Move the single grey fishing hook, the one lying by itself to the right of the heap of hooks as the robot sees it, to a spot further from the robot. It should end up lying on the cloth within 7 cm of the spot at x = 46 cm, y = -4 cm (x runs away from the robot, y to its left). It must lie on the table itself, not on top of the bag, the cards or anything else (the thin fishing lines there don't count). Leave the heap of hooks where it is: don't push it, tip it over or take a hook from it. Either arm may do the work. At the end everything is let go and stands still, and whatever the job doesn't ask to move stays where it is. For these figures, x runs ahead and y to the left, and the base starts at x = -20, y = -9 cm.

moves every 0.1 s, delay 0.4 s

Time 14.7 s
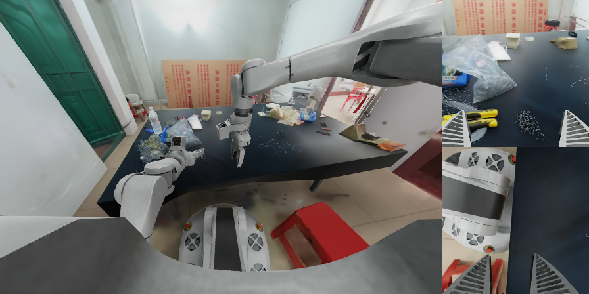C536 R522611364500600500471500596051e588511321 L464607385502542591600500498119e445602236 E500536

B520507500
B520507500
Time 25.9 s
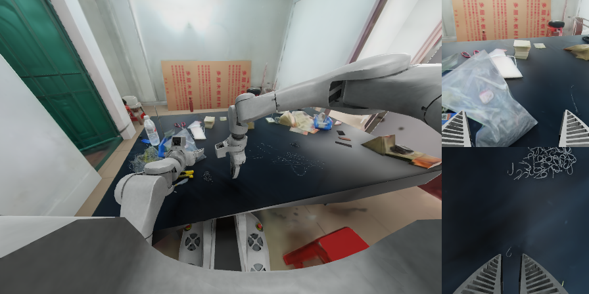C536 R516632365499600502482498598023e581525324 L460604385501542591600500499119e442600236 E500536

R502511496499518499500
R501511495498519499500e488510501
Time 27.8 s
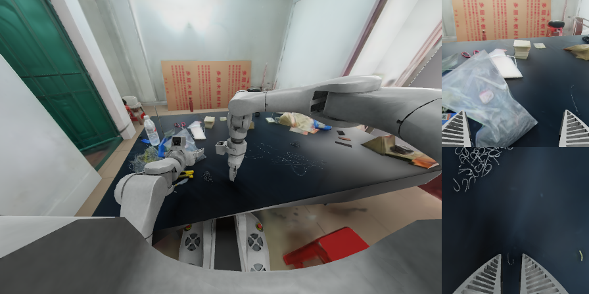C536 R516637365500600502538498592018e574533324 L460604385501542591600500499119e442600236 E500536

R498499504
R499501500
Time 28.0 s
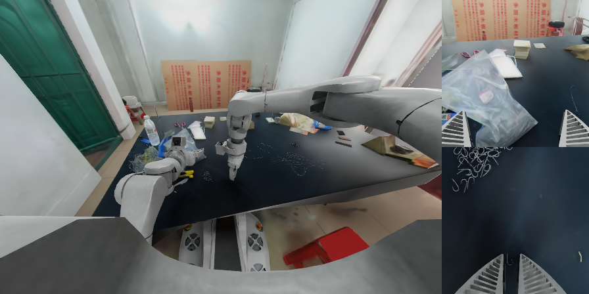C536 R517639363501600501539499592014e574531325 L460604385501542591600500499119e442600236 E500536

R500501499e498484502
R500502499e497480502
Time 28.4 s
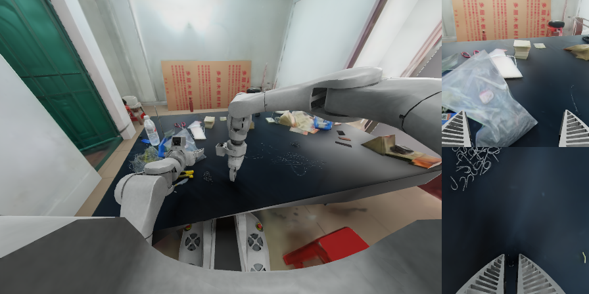C536 R516639364500600502538498592014e574528325 L460604385501542591600500499119e442600236 E500536

R499502500
R500503500e496488501
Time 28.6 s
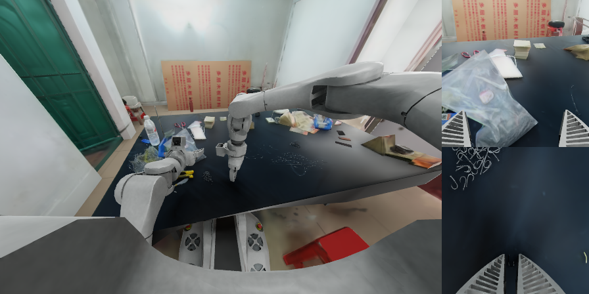C536 R516639364500600502539499592014e573526325 L460604385501542591600500499119e442600236 E500536

R500503500e496488501
R499502501
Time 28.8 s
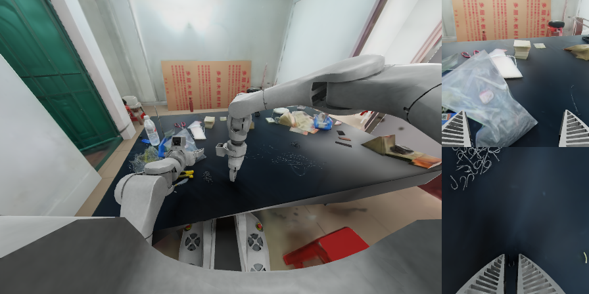C536 R516639364500600502539498592014e573524325 L460604385501542591600500499119e442600236 E500536

R499503500
R499503500
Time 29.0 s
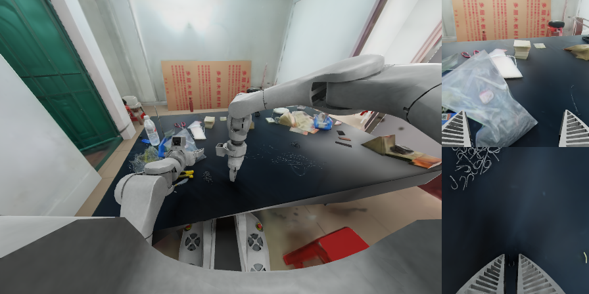C536 R516639364500600502539499592014e573522325 L460604385501542591600500499119e442600236 E500536

R499503500
R499503500
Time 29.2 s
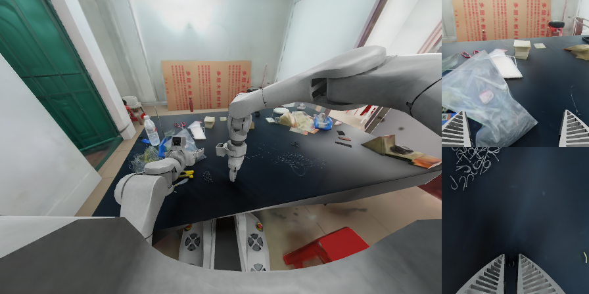C536 R521635364500600502540498592014e577516325 L465599386503542591600500497119e446595238 E500536

R499503500
R499503500
R499503500
R499503500
R499503500
R499502500
R499502500
R499502500
R500502500
R499502500500500500495
R499502500500500500495e498495501
R500501500500500500495e498495501
R501500502501500500495
R501501499500500500495
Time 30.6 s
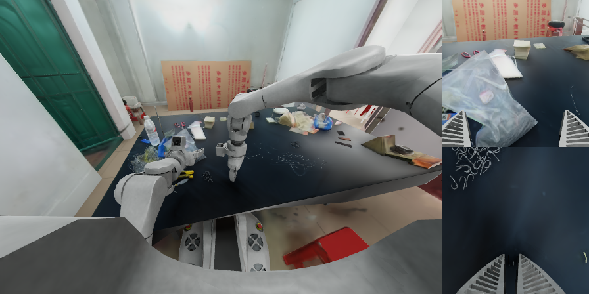C536 R521635364500600501540499592011e577516325 L465599386503542591600500497119e446595238 E500536

R500501498
R500501497
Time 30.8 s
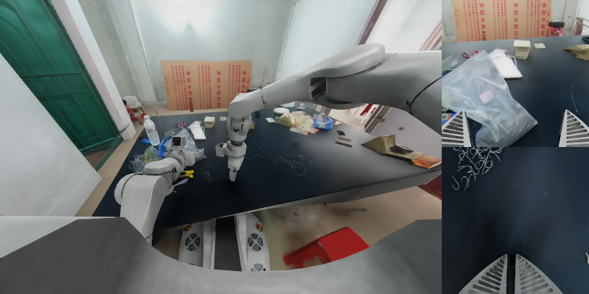C536 R521634364500600502540498592006e577515325 L465599386503542591600500497119e446595238 E500536

R500501498499500500506
hold
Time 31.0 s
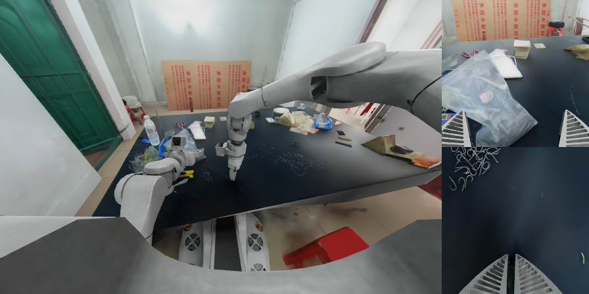C536 R521634365500600503540497592005e577515325 L465599386503542591600500497119e446595238 E500536

hold
hold
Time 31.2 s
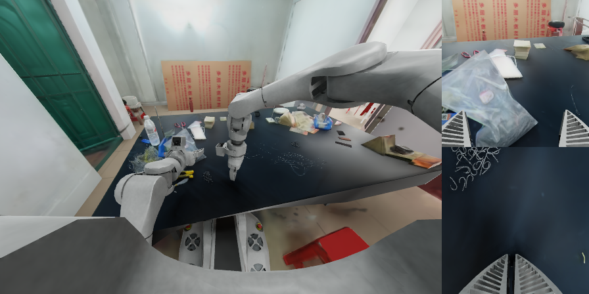C536 R521634365500600502540498592005e577515325 L465599386503542591600500497119e446595238 E500536

hold
R501498499
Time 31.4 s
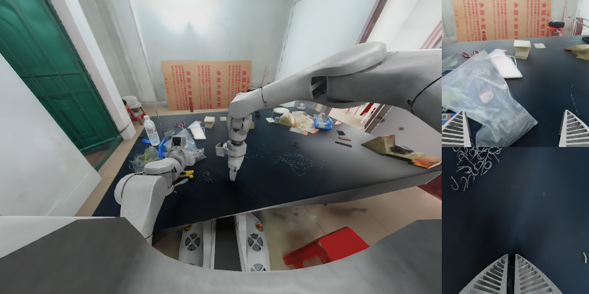C536 R521634364500600502540498592005e577515325 L465599386503542591600500497119e446595238 E500536

R500495500
R500491500
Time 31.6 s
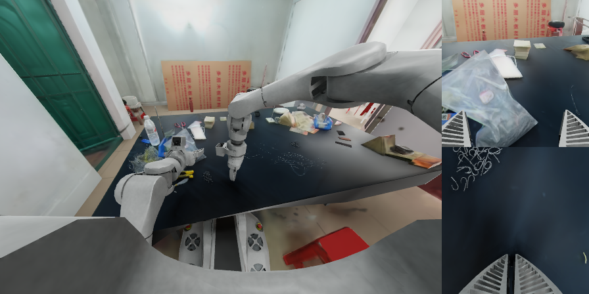C536 R521634364500600502540498592005e577514325 L465599386503542591600500497119e446595238 E500536

R500487500
R499490499e499485500
R498495500e498488500
R497497502
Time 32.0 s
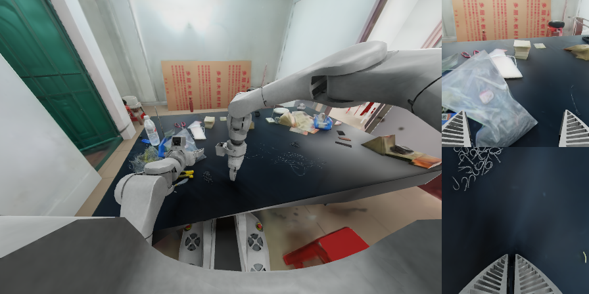C536 R521633364500600502540498592005e577514325 L465599386503542591600500497119e446595238 E500536

R497498500
R498499500
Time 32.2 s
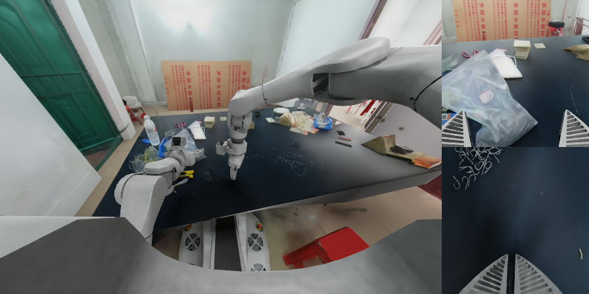C536 R522631364501600501540499592005e577512325 L465599386503542591600500497119e446595238 E500536

hold
hold
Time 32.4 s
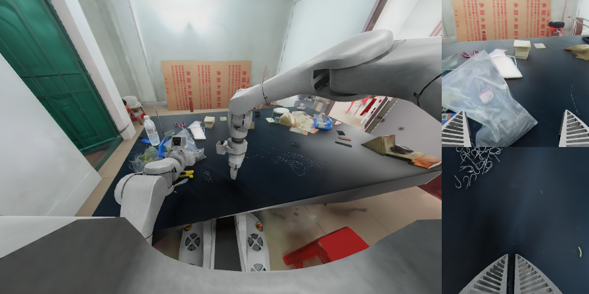C536 R522631364501600502540498592005e576510325 L465599386503542591600500497119e446595238 E500536

hold
hold
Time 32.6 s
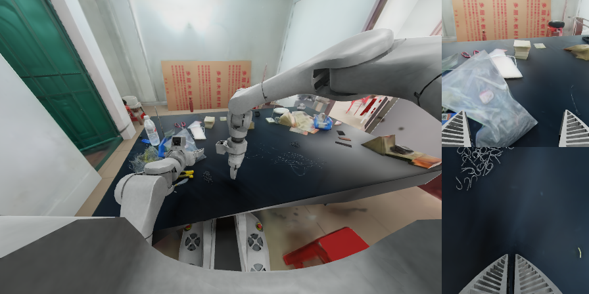C536 R521631364500600502540498592005e576510325 L465599386503542591600500497119e446595238 E500536

hold
R498499511502500501500
R496498522503500501500
R496498533505500501500
R494498536505500501500
R495500527504500501500
R494501527504500501500
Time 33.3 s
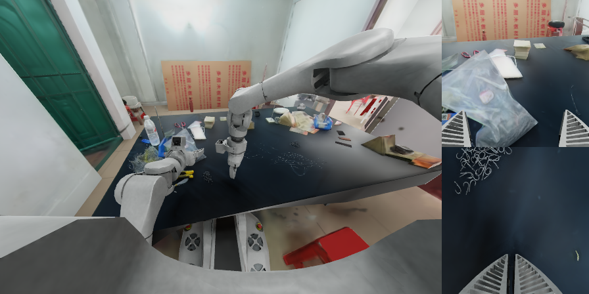C536 R520630368499600504540497592005e575510325 L465599386503542591600500497119e446595238 E500536

R495502532504499502500
R494502533504499502500
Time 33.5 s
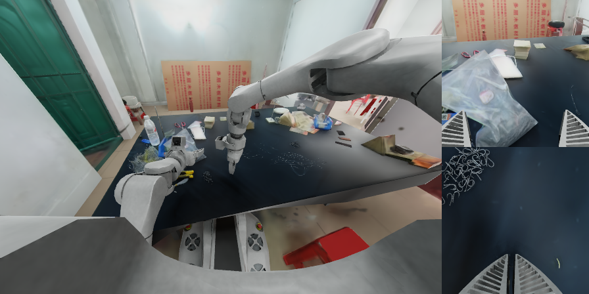C536 R519629376498600508540494591005e574510325 L465599386503542591600500497119e446595238 E500536

R494502533504500502500
R493503534505500501500
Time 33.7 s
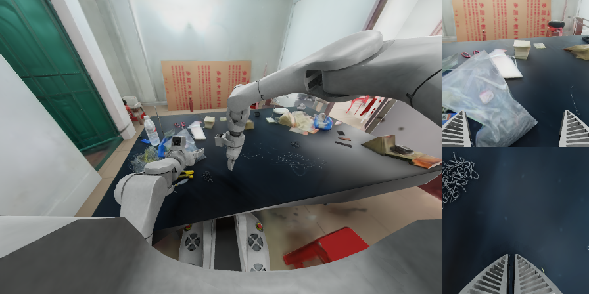C536 R518628381498599510540491591005e572511325 L465599386503542591600500497119e446595238 E500536

R494504532504500501500
R493506527503500501500
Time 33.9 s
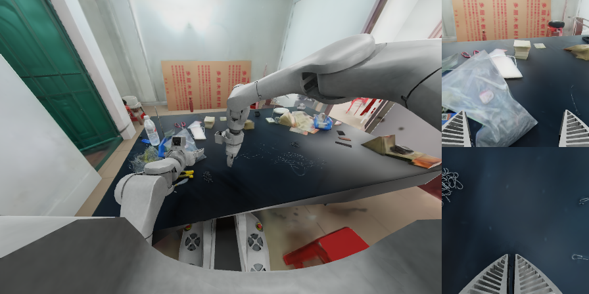C536 R517628388496599514540489591005e570513325 L465599386503542591600500497119e446595237 E500536

R494507524503500501500
R495508519503499501500
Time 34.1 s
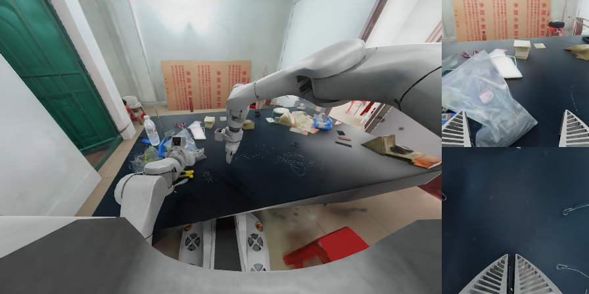C536 R516628396495598517540486590005e567515326 L465599386503542591600500497119e446595237 E500536

R497507514
R498508510501500500500
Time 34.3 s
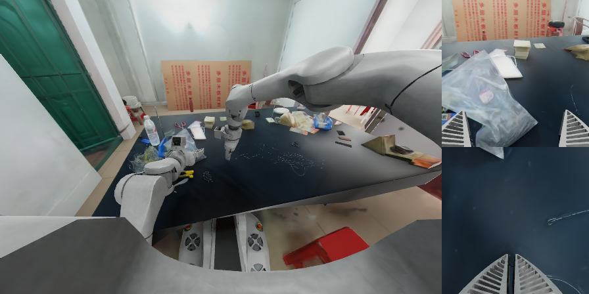C536 R515628402494598520541484590005e564517325 L465599386503542591600500497119e446595237 E500536

R497508508
R498508506501500500500
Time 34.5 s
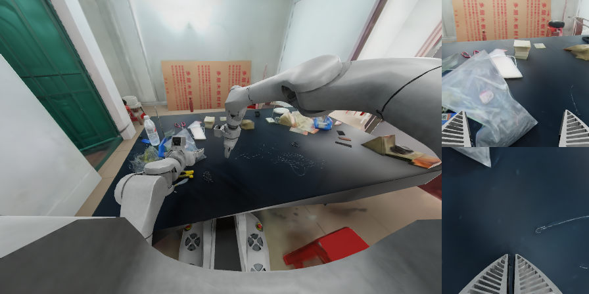C536 R514628406493597522541482590005e561520325 L465599386503542591600500497119e446595237 E500536

R498508505e498511499
R500507504
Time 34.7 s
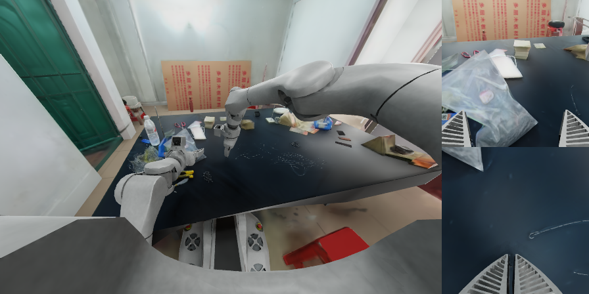C536 R514629409493597523541482589005e559522325 L465599386503542591600500497119e446595237 E500536

R500506501e500508499
R500507499e503506500
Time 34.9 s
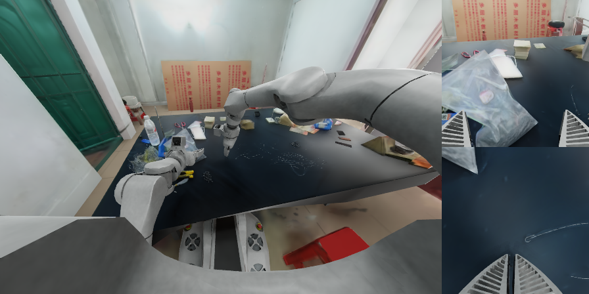C536 R513630411493597524541481589005e557524324 L465599386503542591600500497119e446595237 E500536

R500509498e504506500
R500509498e504507500
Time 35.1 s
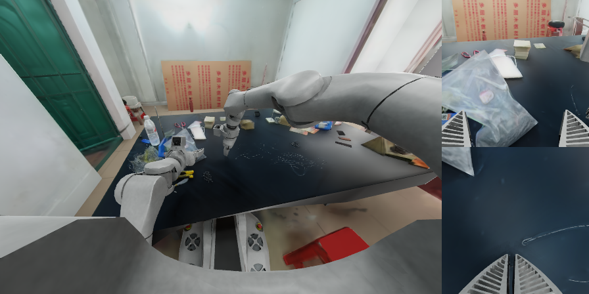C536 R513630412493597524541481589005e556526324 L465599386503542591600500497119e446595237 E500536

R500508498e504506500
R500507498e506504501
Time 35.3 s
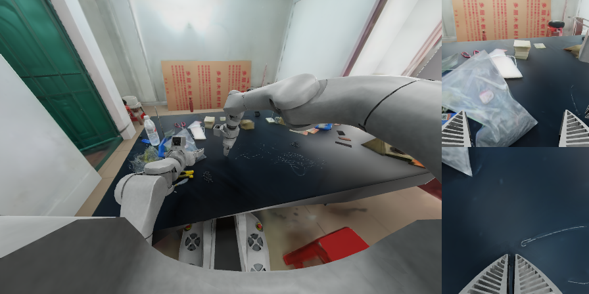C536 R513630412493597524541481589005e555527323 L465599386503542591600500497119e446595237 E500536

R499505497e506503501
R499504497e507502501
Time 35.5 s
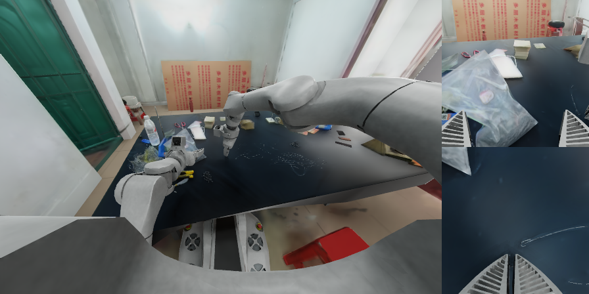C536 R513631412493597525541480589005e555528323 L465599386503542591600500497119e446595237 E500536

R501504497e507502501
R503504498e507502501
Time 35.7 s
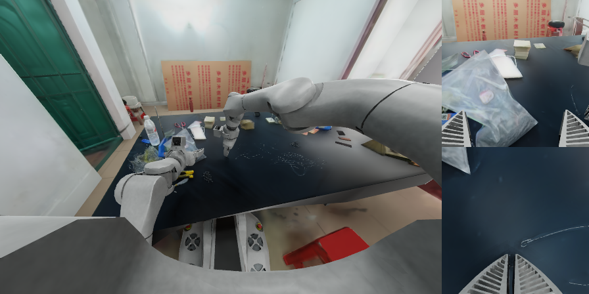C536 R514632413493597525541480589005e554528323 L465599386503542591600500497119e446595237 E500536

R501503498e506502501
R500502499e506501501
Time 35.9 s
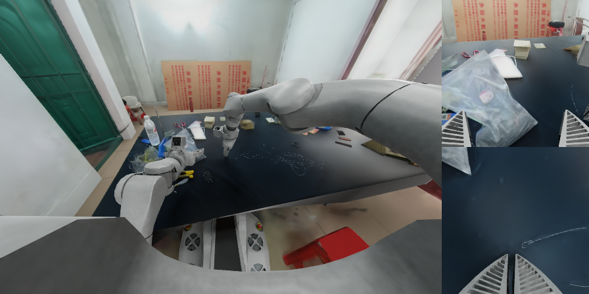C536 R513632412492597525540480589005e554528323 L465599386503542591600500497119e446595237 E500536

Re506501502
Re506500502
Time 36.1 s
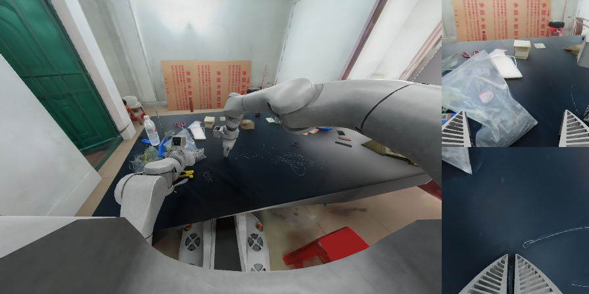C536 R513633412493597524541481589005e554529323 L465599386503542591600500497119e446595237 E500536

R498499500e507500502
Re507500502
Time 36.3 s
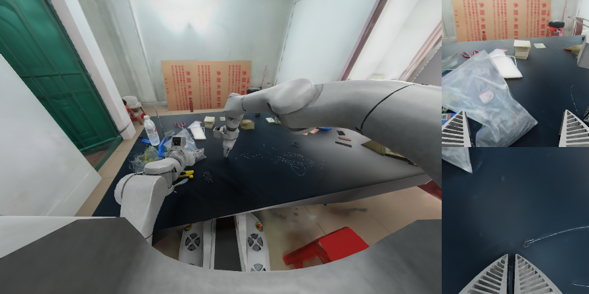C536 R514633412493597524541481589005e554529323 L465599386503542591600500497119e446595237 E500536

R502501501e507500502
R502501501e506500501
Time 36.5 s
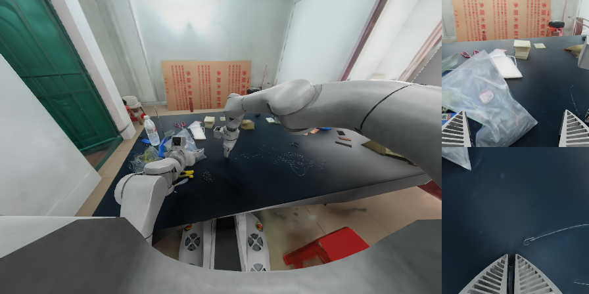C536 R514633412493597524541481589005e554529323 L465599386503542591600500497119e446595237 E500536

R497498501e506500502
R498498500e507500502
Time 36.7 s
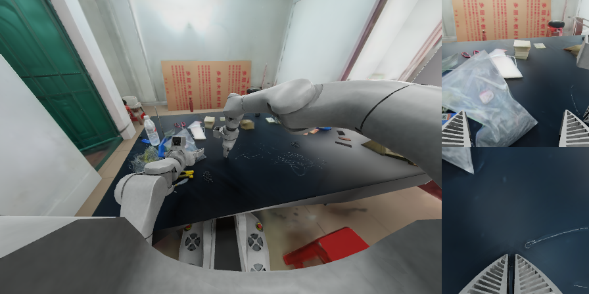C536 R513633412493597524540481589005e554529323 L465599386503542591600500497119e446595237 E500536

R503501500e507500502
R502502500e506501501
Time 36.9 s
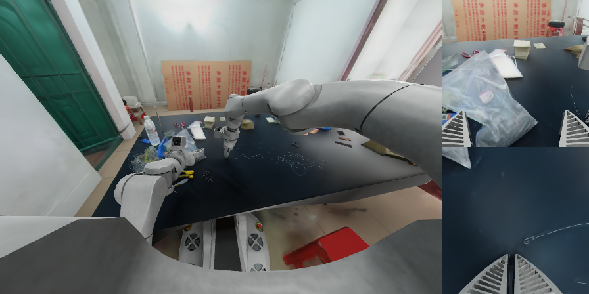C536 R508638411493597524540481590005e550534323 L460604385501542591600500499119e442600236 E500536

Re506500501
Re507500502
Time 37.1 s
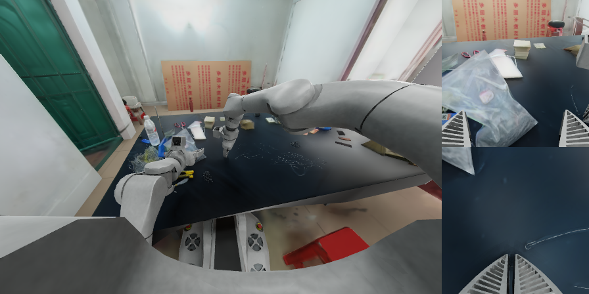C536 R507637412492597524539481590005e550534323 L460604385501542591600500499119e442600236 E500536

Re507500502
Re507500502
